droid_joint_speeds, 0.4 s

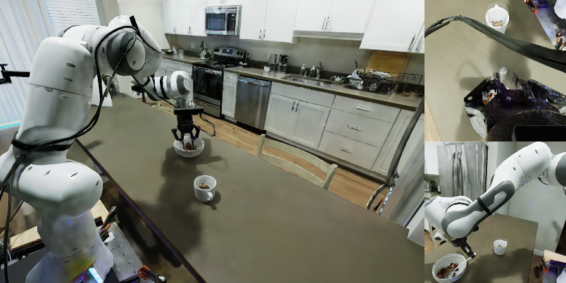R joints 23 27 4 -100 -18 104 -29, 524 184 112, -22 -42 -88, -90 44 1, 40. Camera 6 -500 617, 62 62 -49, 72 -70 2

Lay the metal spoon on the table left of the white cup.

[0.00, 0.04, -0.01, -0.02, -0.01, 0.06, 0.01, 0.54]
